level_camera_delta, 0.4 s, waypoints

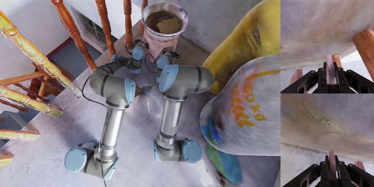R 317 920 697, 44 57 69, -89 18 42, 20. L 68 920 795, 15 57 81, -94 -17 30, 21. Camera 992, 4 94 33, 100 -5 0

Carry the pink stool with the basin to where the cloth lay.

R500497501501500500480 L500493502501500500479
